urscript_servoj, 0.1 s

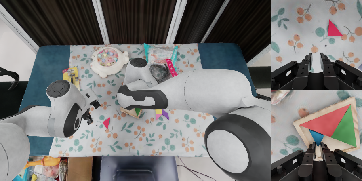R joints -12 41 36 -114 -14 141 32, 516 21 26, -18 19 -97, -73 -68 0, 11. L joints -20 2 15 -151 0 152 3, 422 216 96, -2 1 -100, -79 -61 1, 19. Camera 226 -21 840, 41 -1 -91, -2 -100 0
servoj([-0.2086, 0.7122, 0.6289, -1.9921, -0.2520, 2.4671, 0.5587]) # right
rq_move(222) # right
servoj([-0.3461, 0.0376, 0.2591, -2.6406, -0.0002, 2.6592, 0.0476]) # left
rq_move(199) # left

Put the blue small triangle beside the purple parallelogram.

servoj([-0.2124, 0.7061, 0.6328, -1.9985, -0.2517, 2.4694, 0.5599]) # right
rq_move(254) # right
servoj([-0.3742, 0.0559, 0.2492, -2.6245, 0.0414, 2.6265, -0.1841]) # left
rq_move(203) # left
